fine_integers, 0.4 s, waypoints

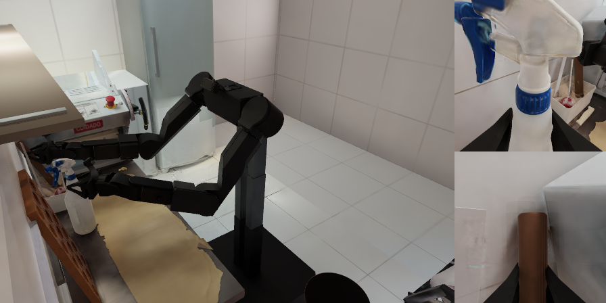R 734 -408 217, 92 -40 3, -40 -92 -1, 25. L 631 -84 207, 75 -65 -8, -66 -75 0, 40. Camera 733 1026 867, -50 -72 -48, -82 57 0
73400,-40778,21677,19679,-4249,20252,2464,63091,-8395,20683,18897,-7031,17332,4012

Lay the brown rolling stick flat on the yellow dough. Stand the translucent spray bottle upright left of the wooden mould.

72370,-39739,27279,19316,-3962,20535,1340,62208,-7037,23972,18764,-6786,17657,2924
